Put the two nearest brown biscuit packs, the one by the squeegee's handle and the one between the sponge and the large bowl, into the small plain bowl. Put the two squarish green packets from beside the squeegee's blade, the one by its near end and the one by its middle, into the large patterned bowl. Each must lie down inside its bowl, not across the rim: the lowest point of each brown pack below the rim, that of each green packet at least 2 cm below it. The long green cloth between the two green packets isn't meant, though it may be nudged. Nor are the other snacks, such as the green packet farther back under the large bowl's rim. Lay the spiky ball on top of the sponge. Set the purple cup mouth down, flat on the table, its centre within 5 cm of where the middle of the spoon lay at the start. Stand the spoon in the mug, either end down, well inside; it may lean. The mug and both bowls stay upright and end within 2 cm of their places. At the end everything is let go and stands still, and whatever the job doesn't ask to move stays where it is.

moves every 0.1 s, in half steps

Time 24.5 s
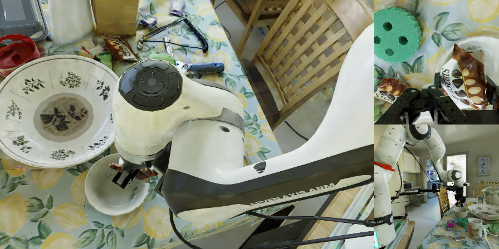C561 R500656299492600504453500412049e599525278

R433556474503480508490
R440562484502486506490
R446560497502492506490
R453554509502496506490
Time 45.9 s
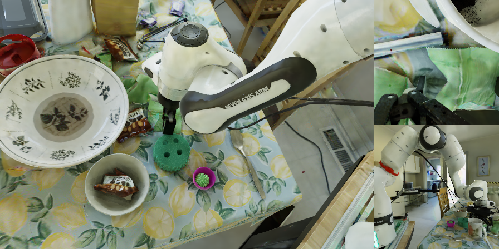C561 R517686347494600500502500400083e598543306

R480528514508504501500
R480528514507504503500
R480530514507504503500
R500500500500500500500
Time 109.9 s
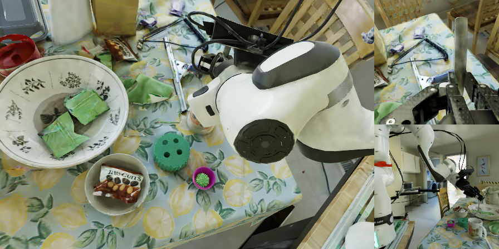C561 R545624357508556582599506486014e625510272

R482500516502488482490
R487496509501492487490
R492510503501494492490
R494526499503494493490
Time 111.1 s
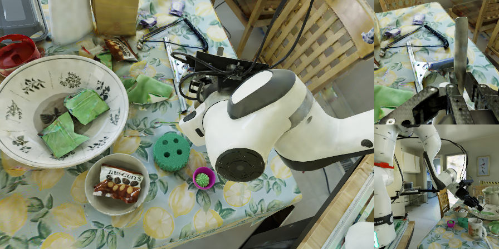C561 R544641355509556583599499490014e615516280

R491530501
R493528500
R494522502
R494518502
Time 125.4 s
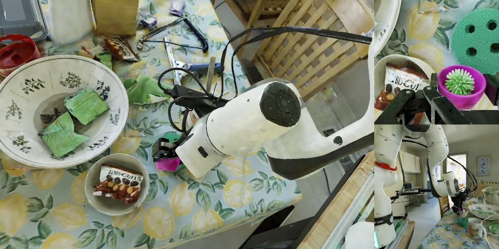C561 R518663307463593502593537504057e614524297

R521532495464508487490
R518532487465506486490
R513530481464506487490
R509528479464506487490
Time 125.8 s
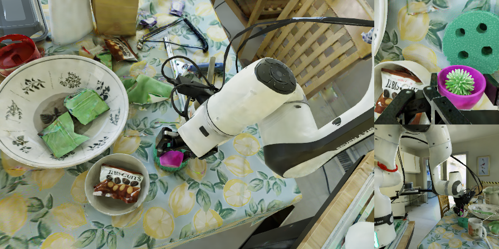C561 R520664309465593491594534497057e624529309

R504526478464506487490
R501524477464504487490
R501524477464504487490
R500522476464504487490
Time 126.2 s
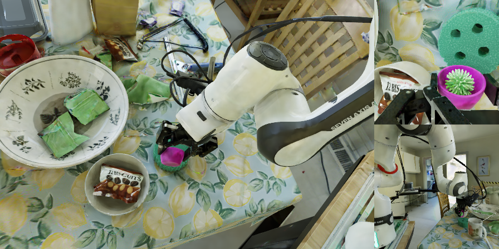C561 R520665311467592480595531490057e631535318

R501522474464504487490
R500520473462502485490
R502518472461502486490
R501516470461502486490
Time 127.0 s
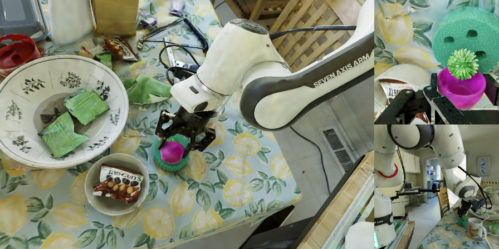C561 R520666313472587459596521479057e639548329

R502510464458500486490
R503508463461498486490
R502508462464498487490
R504506460467496489490
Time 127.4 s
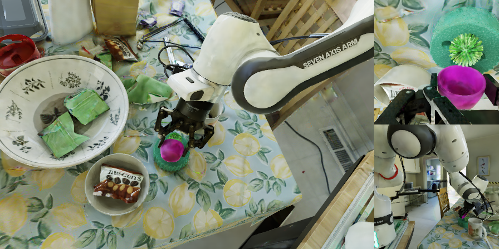C561 R520667314474582450596515475057e640553332

R503506459473496490490
R504504458477496492490
R506504457481496491490
R509504457483494493490
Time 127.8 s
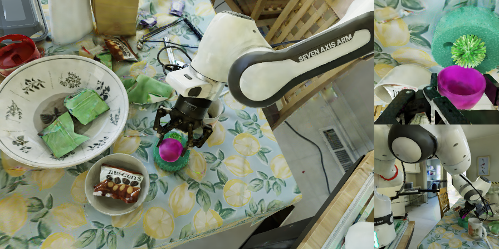C561 R520667314474580446596514474057e640556333

R509504457484494492490
R509504464487494492490
R504506475491496494490
R501506487
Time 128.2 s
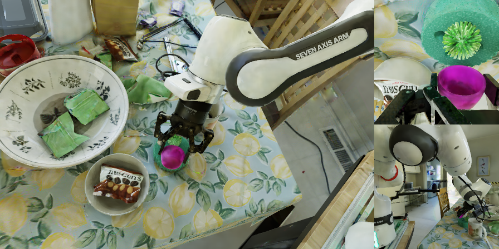C561 R521667309477577440596509475057e640558334

R499504496
hold
R501502504
R502502503
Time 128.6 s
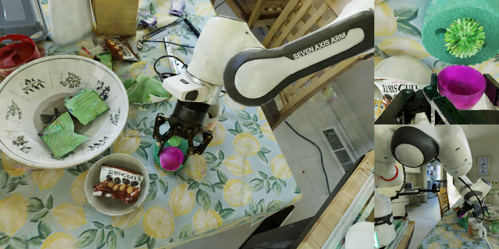C561 R520667308478577440597509476057e639559334

R502504503
R504504502
R504504502
hold
hold
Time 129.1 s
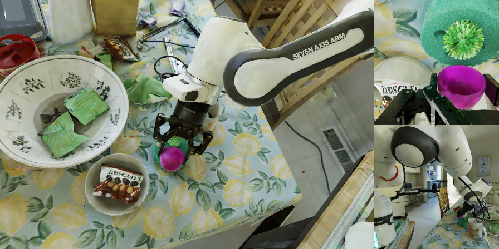C561 R521667308478577440597509476057e640558334

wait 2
R500470493501506502490
R498440484501510502490
R514426482499520506490
R537424483497528507490
R573446492495536506490
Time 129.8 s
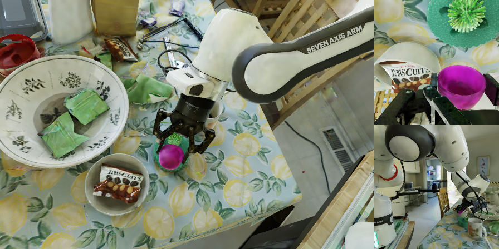C561 R520659307472575440595512470057e644554333

R598468496490542507490
R586482497492536506490
R587488494489536508490
R584488494487538509490
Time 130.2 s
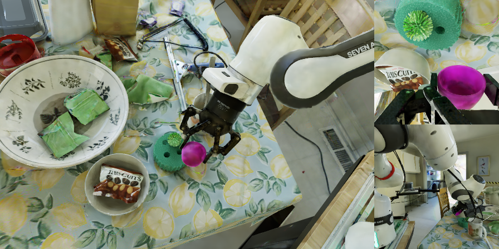C561 R534658309460571442588512454057e661551330

R574486494485534510490
R580484495485536513490
R579482497482536516490
R568480496484534519490
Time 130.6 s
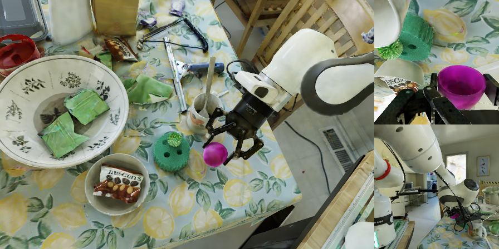C561 R547660310450567445580510440057e676552325

R568478496481534521490
R569478497479534525490
R559478497479532525490
R560482501477534526490
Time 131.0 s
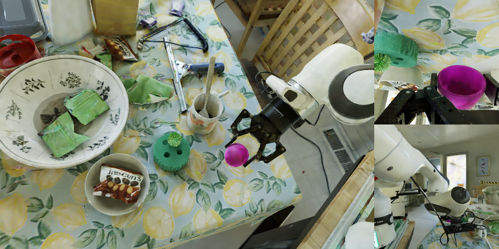C561 R561661311439559447569507428057e693556318

R558486503475534527490
R534484500481526526490
R523496498481522526490
R515506497480520524490
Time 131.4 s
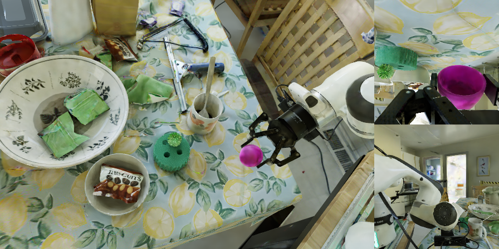C561 R571665312429550451558503419057e705563310

R503524498481518521490
R496536501482516523490
R487536507485514520490
R483530510490512520490
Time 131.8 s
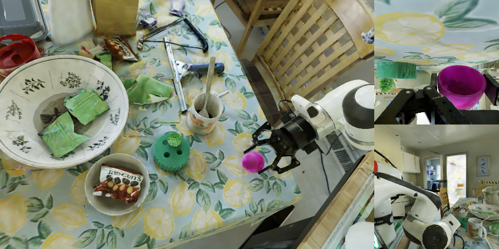C561 R574673311423542452552498415057e710572308

R479520512493508517490
R479510512496504515490
R481504511498502511490
R484502509500500510490
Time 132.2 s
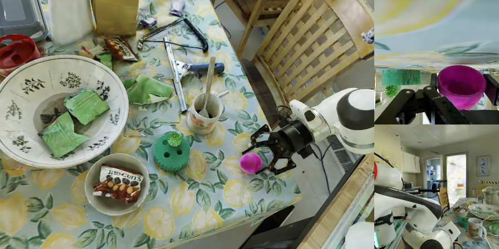C561 R575677312420539453550497413057e711578308

R489502508501500509490
R493506510501500509490
R493506510501500509490
R497508512502502506490
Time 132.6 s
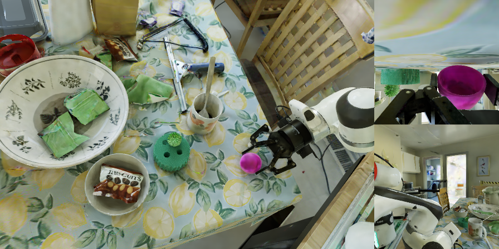C561 R575677312420537452550497414057e712579308

R500512514502502506490
R503514518503502505490
R506516518503502505490
R507516520503504505490
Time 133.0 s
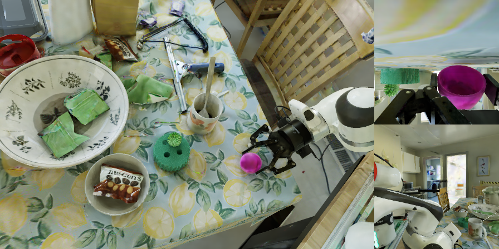C561 R575678312420536452551497414057e712580308

R508518519503504505490
R508518519505504504490
R508518519504504502490
R507516520
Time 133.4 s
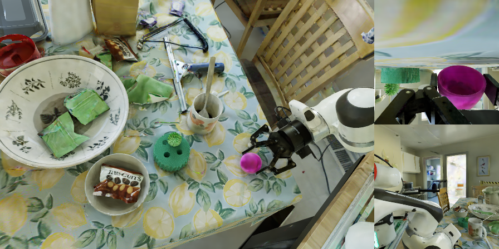C561 R575678312420535452551498414057e712581307

R507516520
R507516520
R507516520
R507516520
R507516520
R507516520506502501515
R507516520506502501515
R507516520506502501515
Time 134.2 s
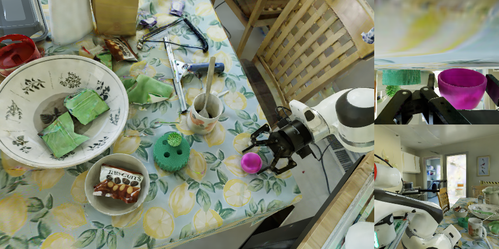C561 R576679314420536453550498413067e712581307

R502510513504502502509
R491494501
R485486496
R485486496
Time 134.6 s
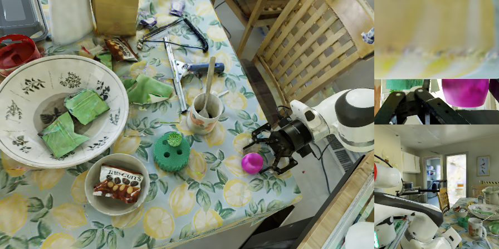C561 R577681315419537454550499413072e712582307

R489488498
R492490499
R497492500
R501494502
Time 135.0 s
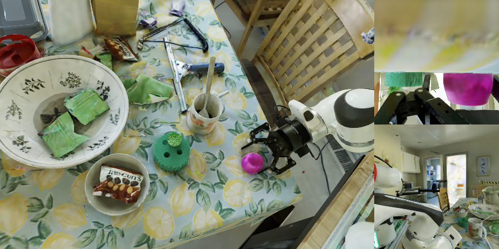C561 R576680315419536453550500413072e713583307

R503496500
R503496500
R503472500503502493511
R502448499506500488511
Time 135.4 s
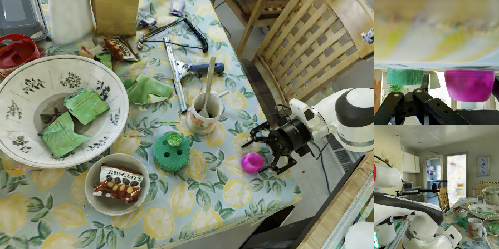C561 R575678315419535454549500413079e713582306

R503428498509500481508
R513422493511498475500
R519432489513498471500
R524446485513496471500
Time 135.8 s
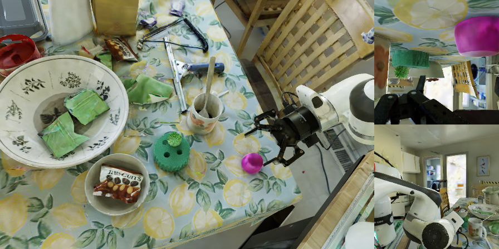C561 R573665317420541456549501413083e713572304

R526466484511498475500
R525482487508498480500
R521496492506500484500
R517504496503502488500
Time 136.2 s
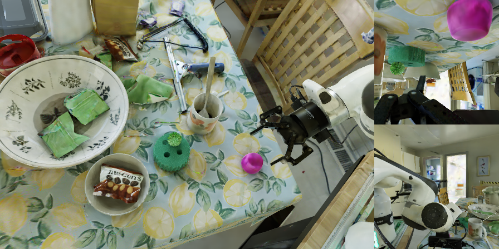C561 R575660315424549457550501413083e712563302

R512508499501502492500
R510508500501502492500
R508508501501502494500
R508508501501502494500
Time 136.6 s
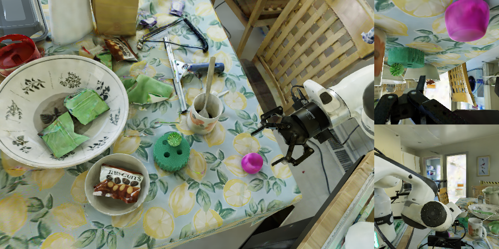C561 R575660315425550457550501413083e711561301

R508508501
R506506501
R503504500
hold
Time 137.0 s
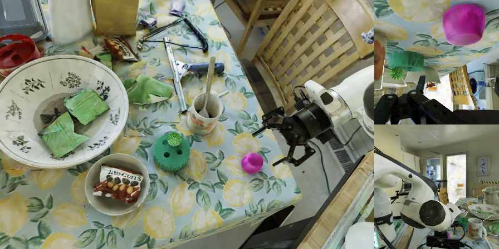C561 R576661315425551458549499413083e711559301

hold
hold
R496500501
hold
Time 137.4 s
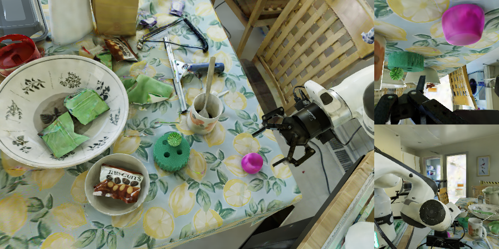C561 R576661315426552458549499413083e710558301

hold
hold
hold
hold
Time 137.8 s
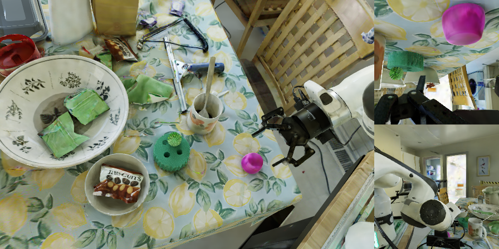C561 R576661315426552458549499413083e710558301

hold
hold
hold
hold
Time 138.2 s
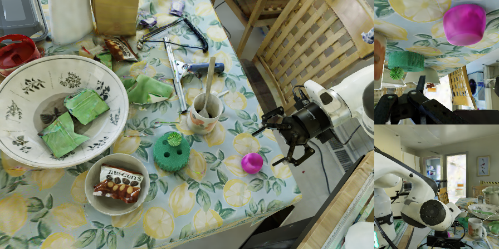C561 R576661315425552458549500413083e710558301

hold
hold
hold
hold
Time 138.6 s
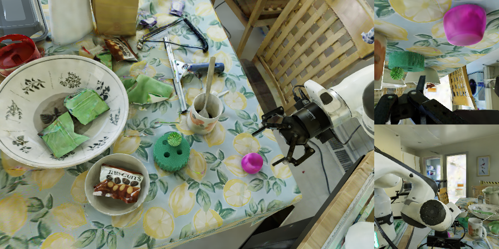C561 R576661315425552458549500413083e710558301

hold
hold
hold
hold
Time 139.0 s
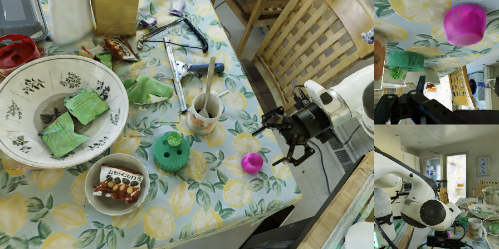C561 R576661315425552458549500413083e710558301

hold
hold
hold
hold
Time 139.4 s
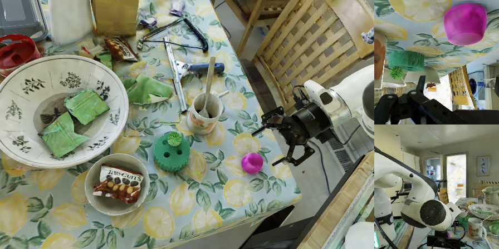C561 R576661315425551458549500413083e710559302

hold
hold
hold
hold
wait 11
done
